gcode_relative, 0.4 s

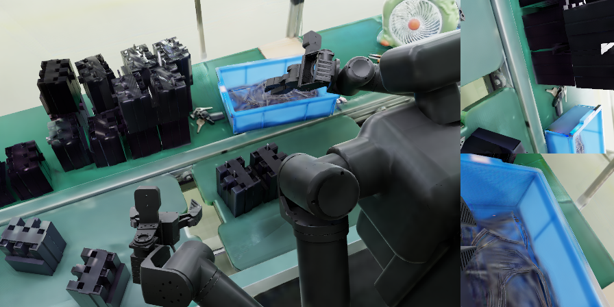R 582 3 121, 63 31 -72, -20 -83 -53, 21. L 268 441 160, 76 -32 -57, -38 -92 2, 108. Camera -298 512 1031, 58 -24 -78, -39 -92 0

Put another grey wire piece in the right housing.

T1 G91 G1 X31.2 Y-73.5 Z-35.2 A-24.1 B-5.3 C12.8 S21.5
